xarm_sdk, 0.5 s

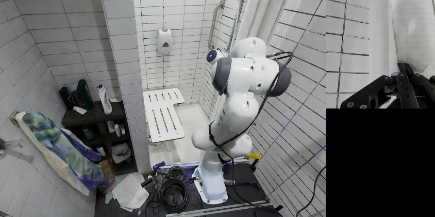R 519 -314 391, 37 -76 -54, 90 44 0, 5. Camera -394 308 906, 75 -9 -65, -12 -99 0
arm.set_servo_cartesian([518.6, -314.1, 390.9, -179.5, 57.3, 116.4])
arm.set_gripper_position(52)

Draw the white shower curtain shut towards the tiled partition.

arm.set_servo_cartesian([518.2, -304.5, 391.1, -179.7, 57.2, 116.9])
arm.set_gripper_position(0)
